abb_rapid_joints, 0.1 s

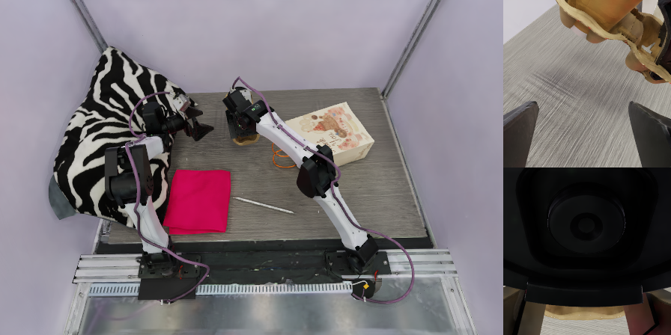R joints 42 144 145 -57 19 24, 463 54 119, 59 12 -80, 20 -98 1, 63. L joints 5 114 69 30 63 12, 498 202 155, 52 -85 -12, -85 -53 3, 86. Camera -170 9 952, 50 2 -87, -1 -100 -3
T_ROB_R: MoveAbsJ [41.8,144.0,144.9,-57.3,18.8,24.1], vmax, fine, tool0;
T_ROB_R: g_MoveTo 62.7;
T_ROB_L: MoveAbsJ [5.2,113.8,68.6,30.1,62.5,12.0], vmax, fine, tool0;
T_ROB_L: g_MoveTo 86.1;

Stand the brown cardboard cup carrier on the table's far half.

T_ROB_R: MoveAbsJ [41.9,146.4,143.4,-57.3,16.8,24.9], vmax, fine, tool0;
T_ROB_R: g_MoveTo 87.2;
T_ROB_L: MoveAbsJ [5.3,113.4,68.4,31.0,62.4,11.7], vmax, fine, tool0;
T_ROB_L: g_MoveTo 86.8;
